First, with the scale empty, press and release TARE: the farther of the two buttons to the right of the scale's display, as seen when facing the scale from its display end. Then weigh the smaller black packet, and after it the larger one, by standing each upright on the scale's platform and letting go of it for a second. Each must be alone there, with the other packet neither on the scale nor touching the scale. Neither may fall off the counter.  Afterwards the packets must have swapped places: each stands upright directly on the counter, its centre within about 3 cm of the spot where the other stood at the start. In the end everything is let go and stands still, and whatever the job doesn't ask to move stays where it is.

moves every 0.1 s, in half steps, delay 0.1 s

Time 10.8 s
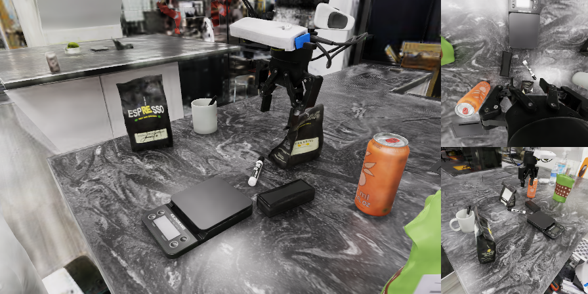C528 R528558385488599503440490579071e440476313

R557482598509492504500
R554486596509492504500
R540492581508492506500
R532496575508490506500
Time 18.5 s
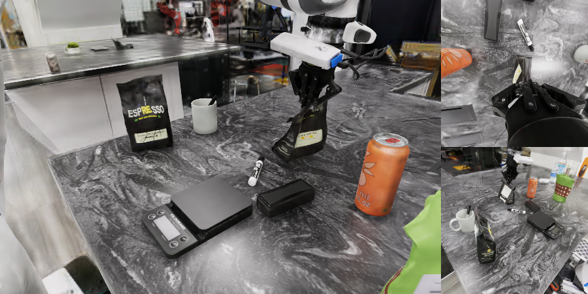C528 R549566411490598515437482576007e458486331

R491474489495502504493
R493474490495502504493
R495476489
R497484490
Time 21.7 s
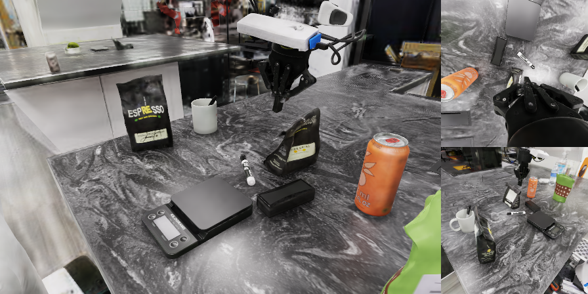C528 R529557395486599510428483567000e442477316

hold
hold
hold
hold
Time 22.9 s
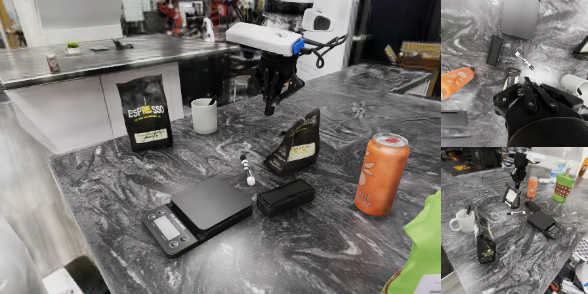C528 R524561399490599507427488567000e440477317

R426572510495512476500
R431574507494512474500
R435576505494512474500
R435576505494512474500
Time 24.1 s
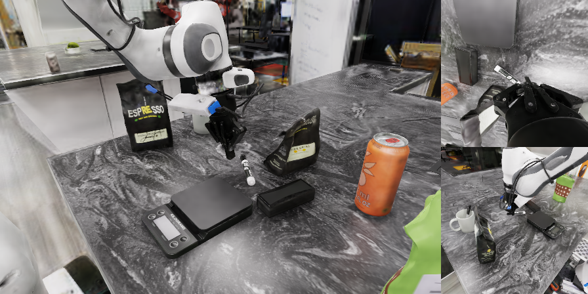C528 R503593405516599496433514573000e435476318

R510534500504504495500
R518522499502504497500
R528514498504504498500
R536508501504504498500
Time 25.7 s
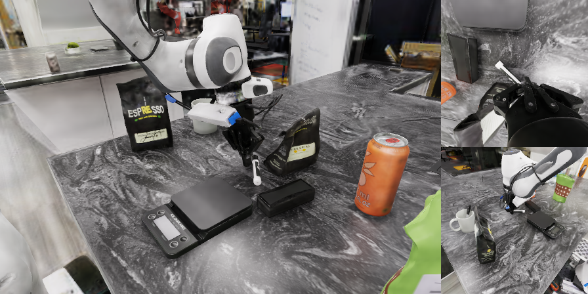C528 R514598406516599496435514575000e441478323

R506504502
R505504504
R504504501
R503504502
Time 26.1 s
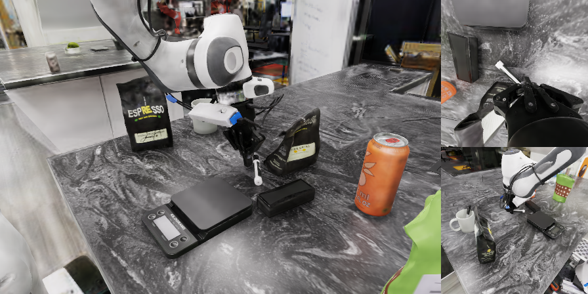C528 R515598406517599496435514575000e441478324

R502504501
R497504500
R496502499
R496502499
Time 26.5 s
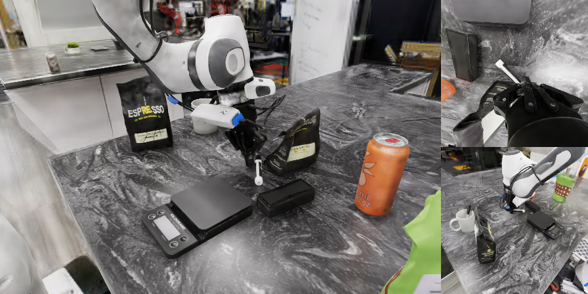C528 R516598406517598497435514574000e442478324

R496502499
R497502498
R498502496
R498502496
R498502496
R498502496
R498502496
R497476498
R494450498
R485412511
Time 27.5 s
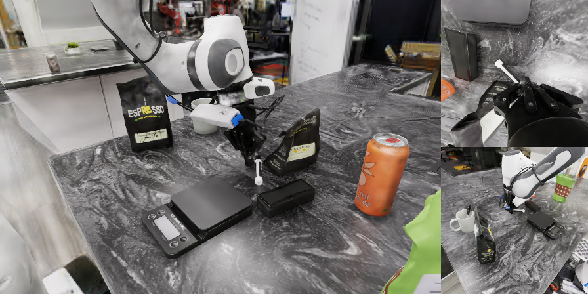C528 R516598407517598497434514574000e441478323

R475378524
R474354536501500506500
R477344545503502510500
R500346544505502516540
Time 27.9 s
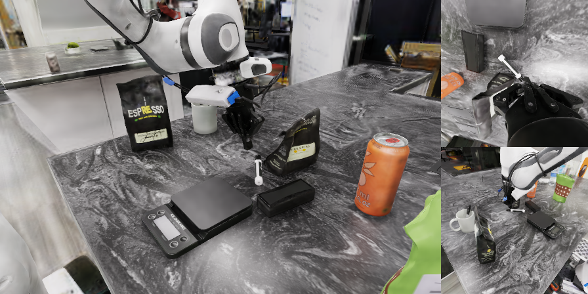C528 R514584409519598499435514574000e438477320

R521354540506502522540
R544376525506500526540
R566398511507500527540
R578428498507500527540
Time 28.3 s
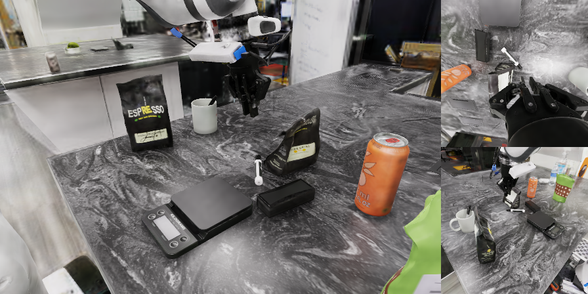C528 R517564413513599502435507575024e437476318

R582452493507500527540
R581470487507498527534
R574478487507498527525
R552482496506496522516
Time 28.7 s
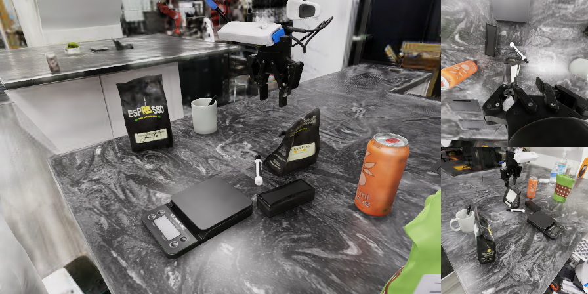C528 R530558408504600506435498576059e442478320

R543482499506496519508
R533482502506496519500
R528480503504496518500
R528480503505498516500
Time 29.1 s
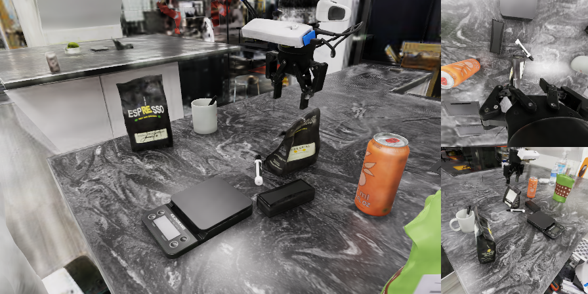C528 R538558405498600509435491576071e448479322

R520482507505498514500
R514482508505498514500
R511482508503496512500
R511482508503496512500
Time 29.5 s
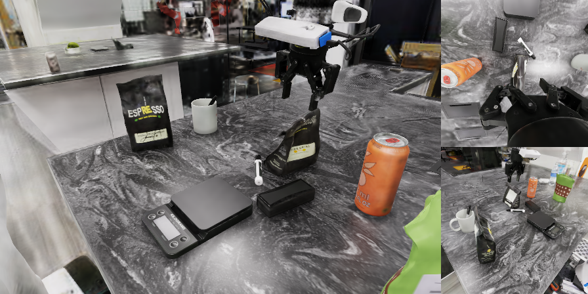C528 R542558403494599511436488576071e451481323

R513482507503496512500
R513482507503496512500
R510482507503498512500
R505482511505498511500
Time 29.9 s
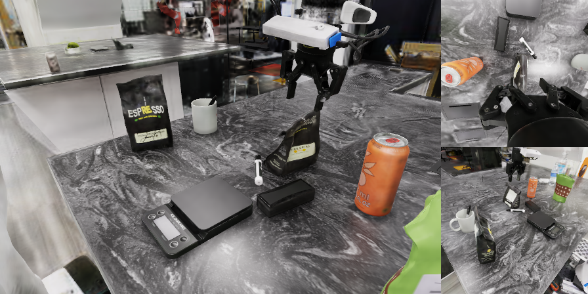C528 R545558402492599511436486575071e453481324

R499482514503498510500
R497482515501496508500
R494482515501496508500
R494482515503496507500
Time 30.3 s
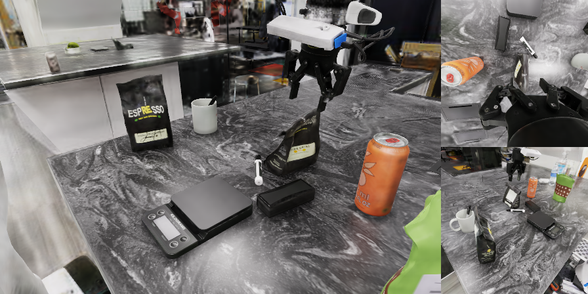C528 R546558402491599512436485575071e454482325

R495484514503498507500
R497486510
R500490507
R501494506
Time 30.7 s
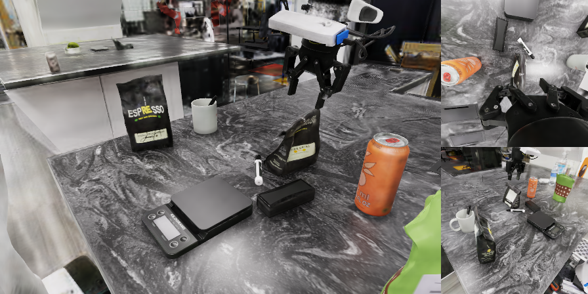C528 R545556403487598513436482575071e455483325

hold
hold
hold
hold
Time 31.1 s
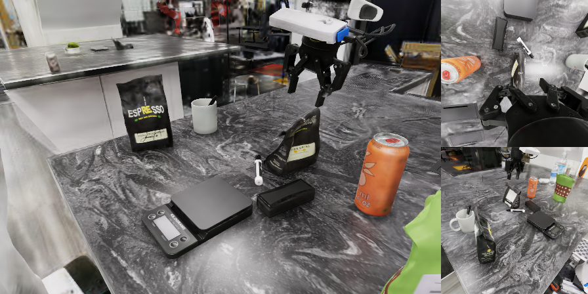C528 R545555404487598513436482574071e456483326

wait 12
R497520498
R496538499
R497558500
R500572503
R502574504
R503574507
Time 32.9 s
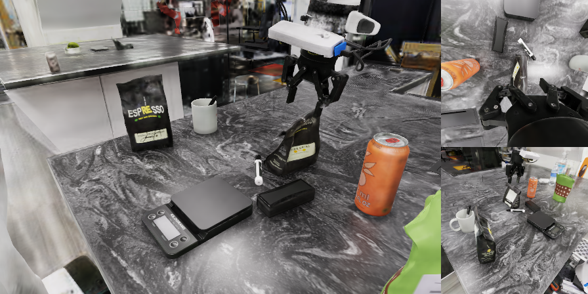C528 R544562403486598512437482575071e456483326

R504562508
R506550509504498495500
R506532509504498495460
R505518511504496495460
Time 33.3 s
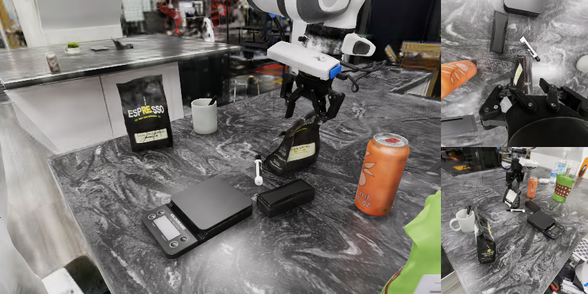C528 R544571402486598511437482576070e456484327

R505510511504496495460
R505506511504496495460
R506506509504498495460
R504506508502498497460
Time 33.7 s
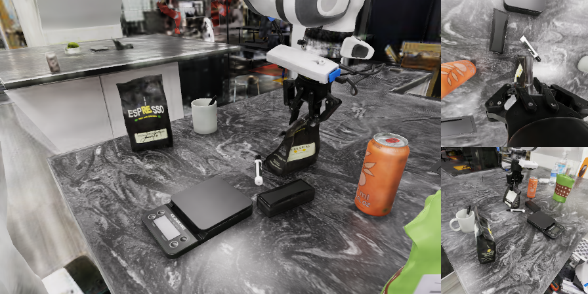C528 R544572403487598512437483575036e456484327

R503506507502498497469
R501504506501498498478
R500502503501498498486
R500502500500500500491
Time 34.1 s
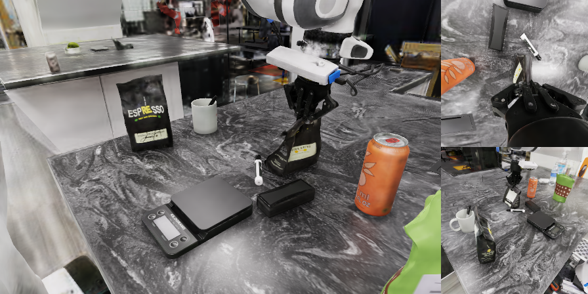C528 R545572404488598512436483575009e456484327

R500502497500500500491
R498502499500500500492
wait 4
R500488497
R500476497
R500452497
R500430497
R500432497
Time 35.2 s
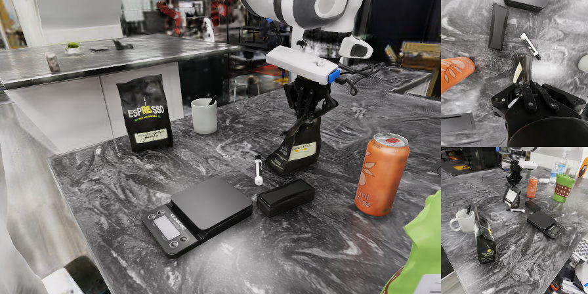C528 R545571404489599513435483574008e456483327

R500444497
R501460496
R501474496
R501478496496502505493
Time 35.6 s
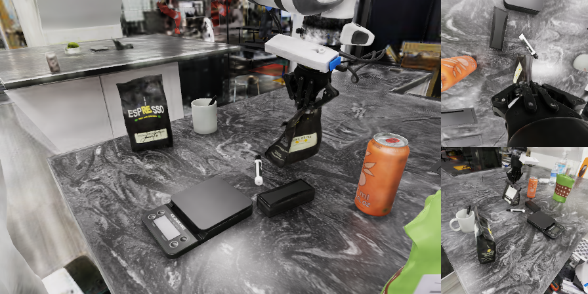C528 R545566404490598514435483574008e454482326

R502480497
R504480498
R506486499
R507496500
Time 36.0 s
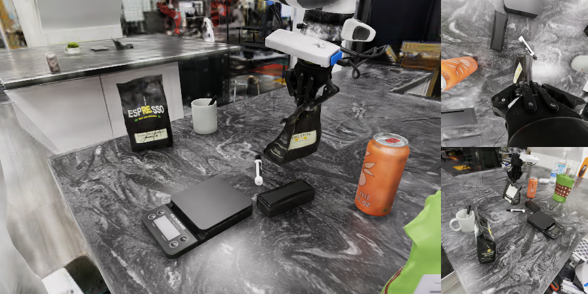C528 R544563403488598513435482574008e455482326

R506504502
R503508502
R502506501
hold
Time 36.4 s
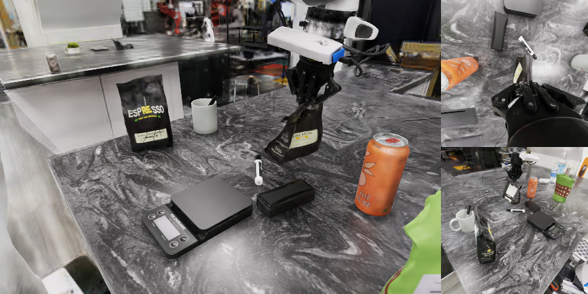C528 R545563404488598513436482575007e455483326

hold
R498496499
R498496499
hold
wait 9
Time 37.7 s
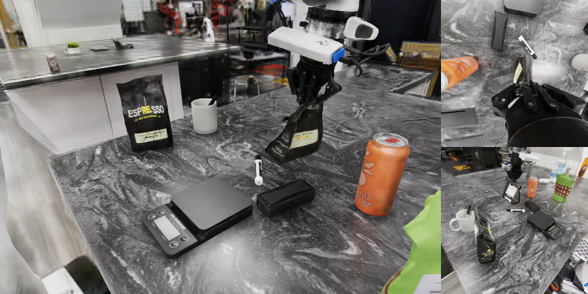C528 R545563404488598513436482575007e455483326

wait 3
R477496488500496500493
R458490477500494500493
R435484463500490500493
R420478450501486498493
R412478444501484498493
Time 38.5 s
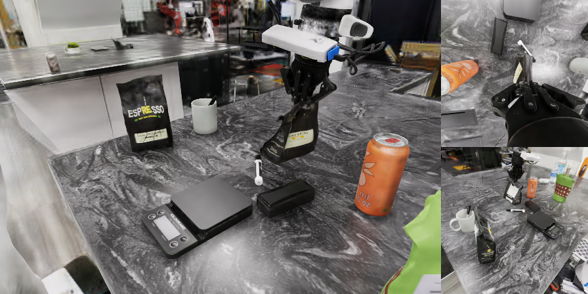C528 R541562401487598512435483574007e452481324

R409480439503482500493
R408484436503482500493
R408488436503482500493
R411492435503480500493
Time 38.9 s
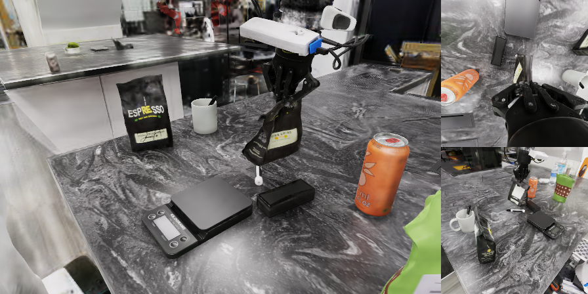C528 R529558394486598511431483570007e442477316

R411494435504478498493
R415498433504478498493
R417500430504478498493
R422502426504478498493
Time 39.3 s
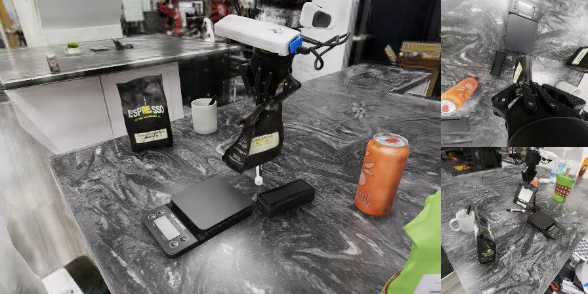C528 R517556385485598510426483565007e431475308

R424502425504478498493
R428504423504478498493
R430504419504478498493
R435508423506478499493
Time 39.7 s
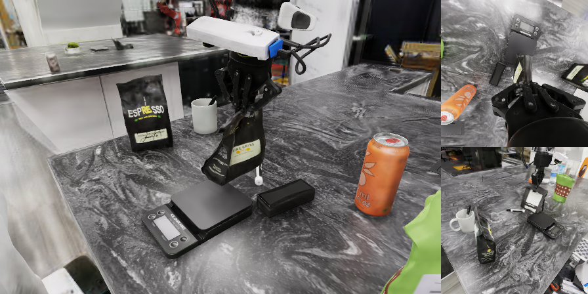C528 R506556375485599508421483559007e420475299

R441512432506480499493
R451514445506482499493
R463522459506486499493
R474526471506488499493
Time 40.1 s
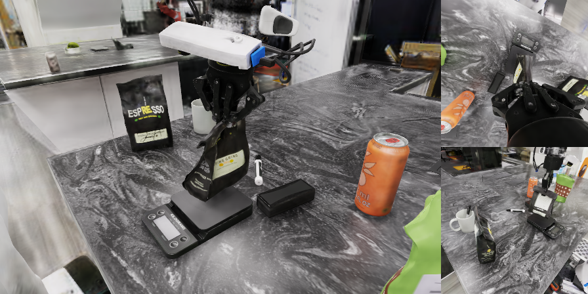C528 R498557365485599506417484553007e411477292

R484528478506490499493
R491528486506490499493
R499524492506490499493
R504524498508492499493
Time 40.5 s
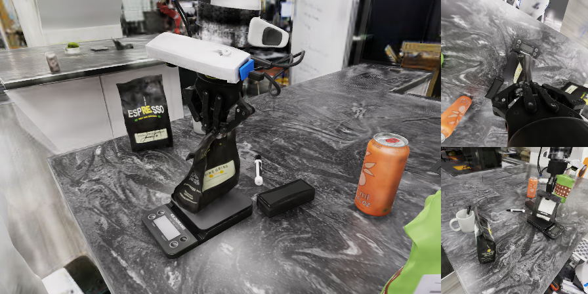C528 R494560361484599505416483551007e408478289

R509522501510494497493
R512524504508494496493
R511520505508494496493
R511516508508494496540
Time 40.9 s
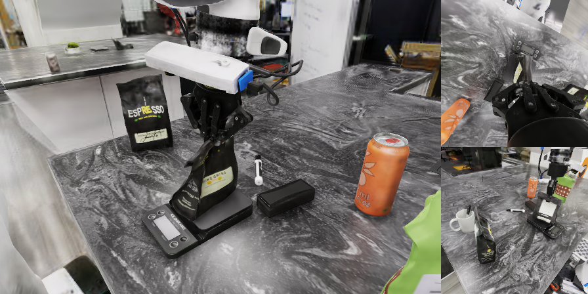C528 R493563360483598505416483551007e408478289

R511510508508494496540
R511506508508494496540
R511506508508494496540
R511506508508494496540
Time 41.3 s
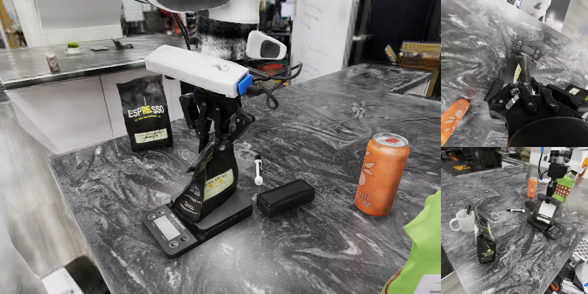C528 R493564360483598505415483551030e407478288

R508506506507494497536
R504506505506496499528
R499504504504498501519
R499500504502500501510
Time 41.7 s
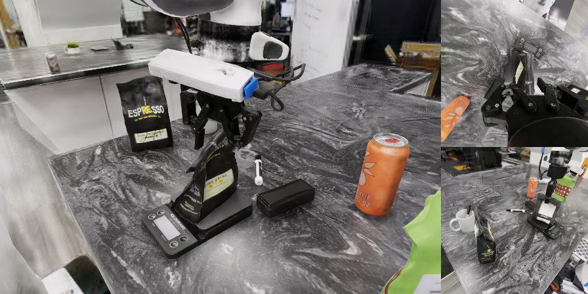C528 R495565361485599507414483548065e408478288

R498498503
R498498503
R498498503
hold
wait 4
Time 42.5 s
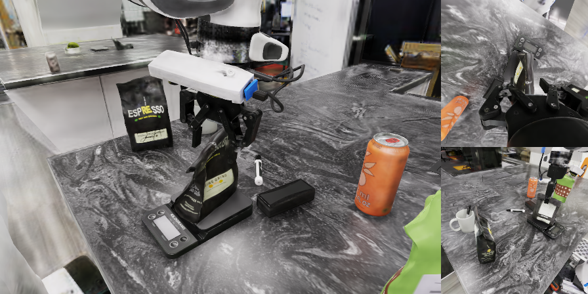C528 R495565361485599508414483548071e408478288

hold
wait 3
R500498500500500500460
R500498500500500500460
R500498500500500500460
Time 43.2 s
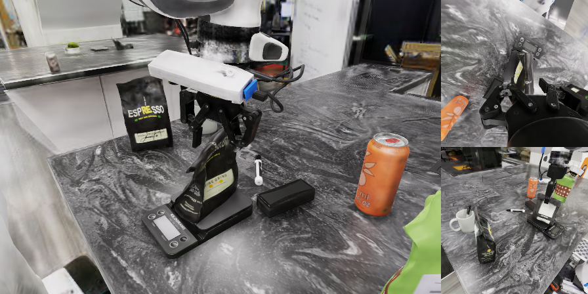C528 R494565361485598508414483548064e408478288

R500498500500500500460
R500498500500500500460
R500498500500500500460
R500498500500500500468
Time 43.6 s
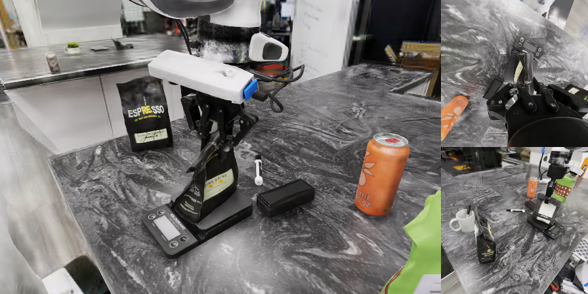C528 R494565361485598508414483548027e408478288

R500500500500500500478
R501500498499500502486
R501500498499500502489
R501500498499500502489
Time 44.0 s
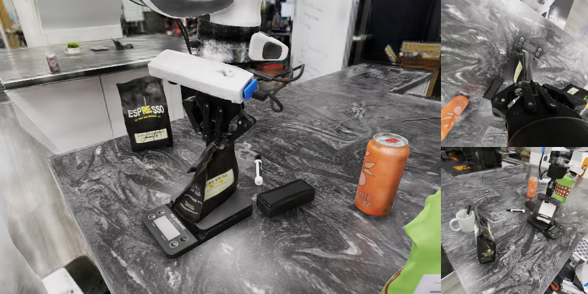C528 R494565361485598508414483548010e408478288

R501500498499500502490
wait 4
R501488498
R501474498
R503452500
R503434500
R503446500
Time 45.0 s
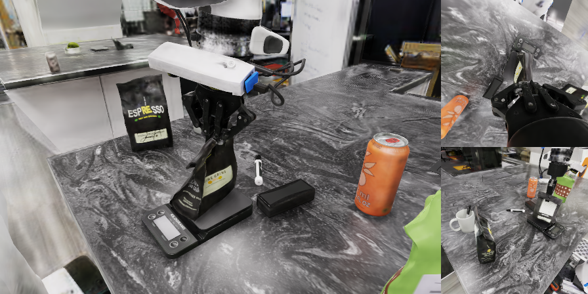C528 R494561361483598507414482547010e408478288

R503464500
R501484498
R500494497
R500496497
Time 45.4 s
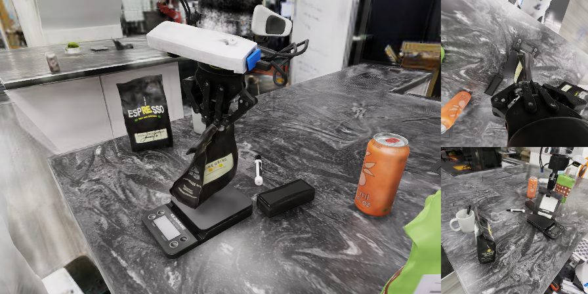C528 R495556362483598508414482547010e408478288

R500496497
R500496497
R500496497
R500496497
R500498497
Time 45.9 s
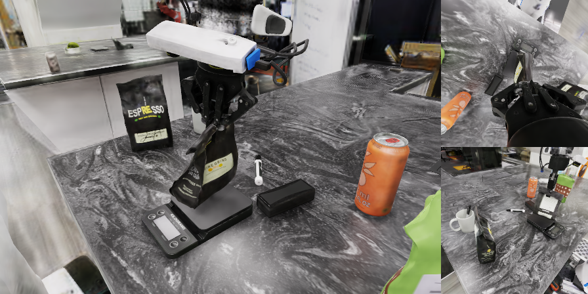C528 R495556362483598508414482548010e408478288

hold
hold
hold
hold
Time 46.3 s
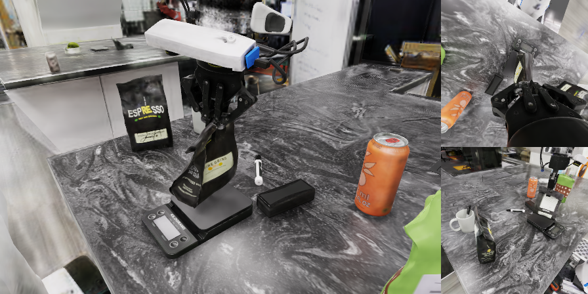C528 R495555361484598508414482548010e407478287

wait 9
R499504522500508500490
R499506546500514500490
R499506573501520498490
R501506597501524498490
R504504614504526498490
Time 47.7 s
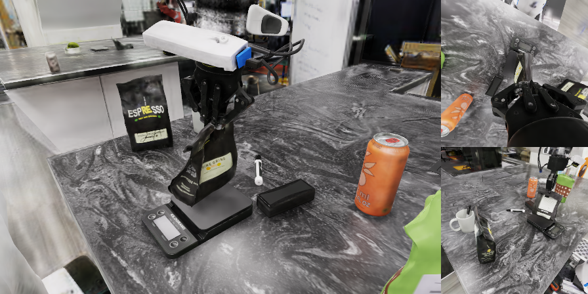C528 R494556364485599507417483554010e408478288

R507500619504528501490
R511498621504528501490
R512496620504530501490
R513496621504530501490
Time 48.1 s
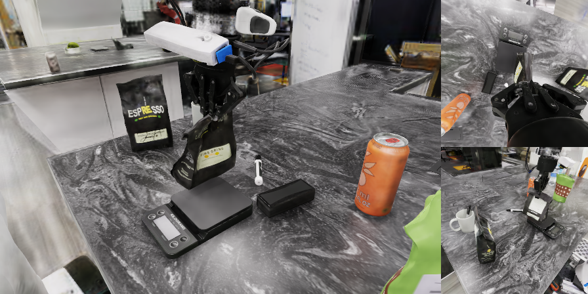C528 R493557377487599509425484565010e412476293

R512498623504528501490
R512504623506528502490
R512508623506528502490
R512512620506530502490
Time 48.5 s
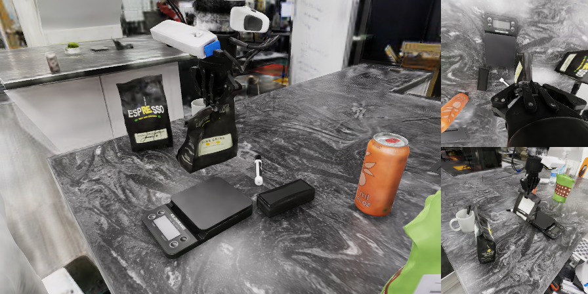C528 R493558391489599510435485574010e417475300

R512516620506530502490
R512518620506530502490
R511520621506530502490
R509524613506528502490
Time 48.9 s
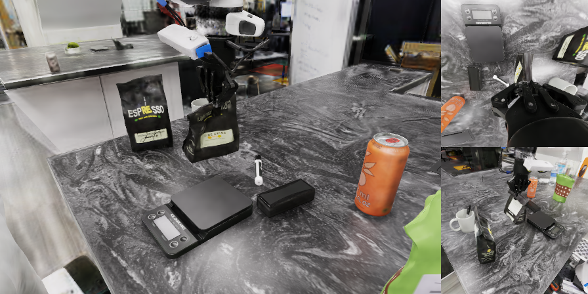C528 R494561404491599512447485583010e423474306

R509524603506524502490
R510524589506520502490
R511524570504514501490
R512524555504510501490
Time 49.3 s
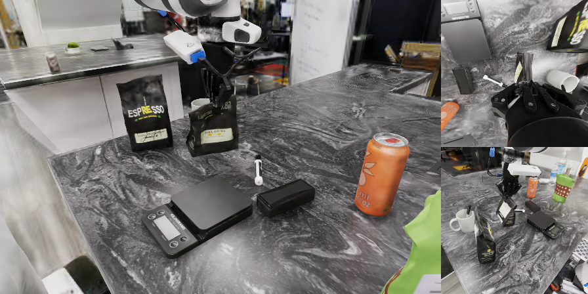C528 R494565416492599514457484589010e429475313

R510522544504508501490
R510518537504506498490
R508514533504504498490
R508514530
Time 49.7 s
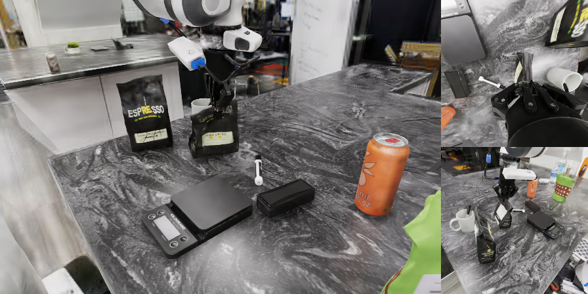C528 R495569419491599514460484590010e431475315

R507516527
R507518525
R505514524
R505510521504500498540
